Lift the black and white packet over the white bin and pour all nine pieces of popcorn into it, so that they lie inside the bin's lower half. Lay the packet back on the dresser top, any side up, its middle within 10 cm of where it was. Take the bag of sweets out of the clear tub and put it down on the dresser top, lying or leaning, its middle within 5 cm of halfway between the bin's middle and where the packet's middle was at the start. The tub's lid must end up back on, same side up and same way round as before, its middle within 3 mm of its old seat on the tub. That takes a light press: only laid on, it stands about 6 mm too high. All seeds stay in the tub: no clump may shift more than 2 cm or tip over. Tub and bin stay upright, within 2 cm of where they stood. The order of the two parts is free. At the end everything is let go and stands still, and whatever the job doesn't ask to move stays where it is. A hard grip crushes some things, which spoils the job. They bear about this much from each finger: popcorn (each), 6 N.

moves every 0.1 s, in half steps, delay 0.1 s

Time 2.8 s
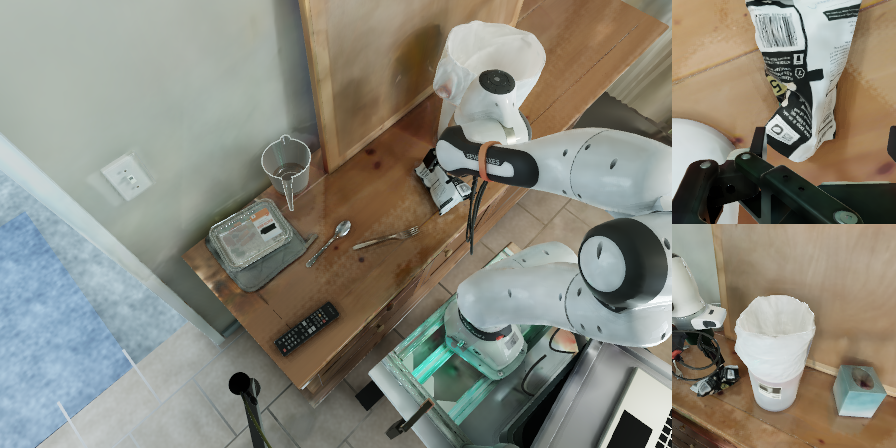C564 R567744412495599512407500462088e599630298

R512502507
R512502507
R511502505
R507502503
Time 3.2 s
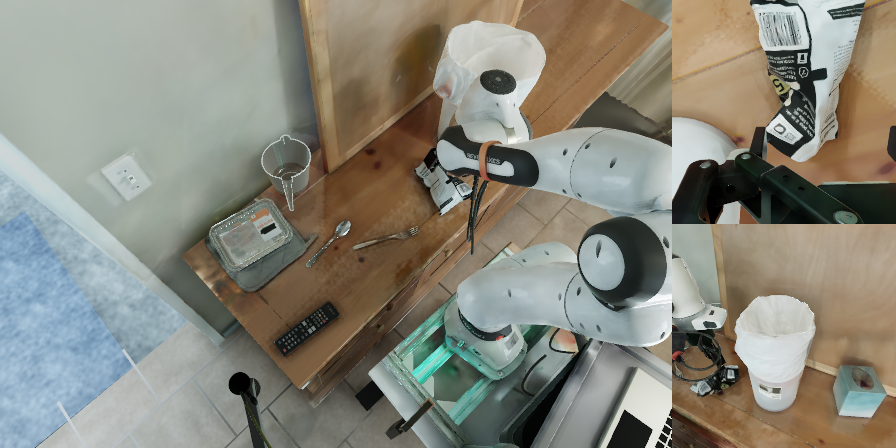C564 R568744412495599513408500461088e599630299

R504502502
hold
hold
hold
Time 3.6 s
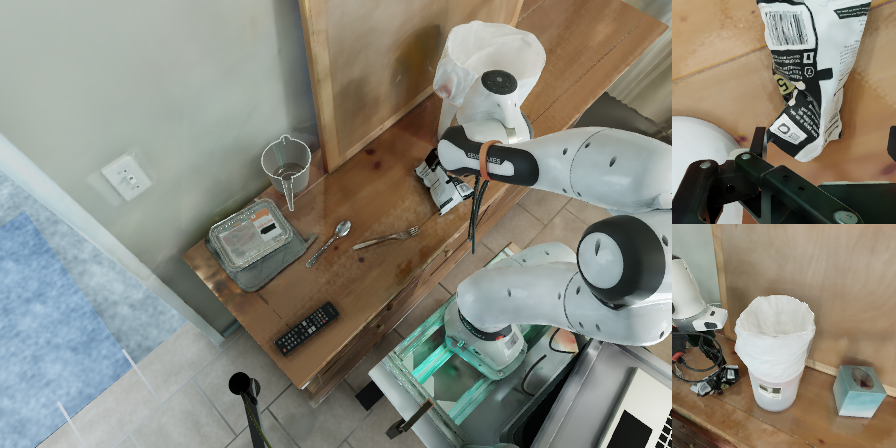C564 R569744413495599513408501461088e599629299

hold
R499530498499502503500
R499560498
R499556498
R496564498
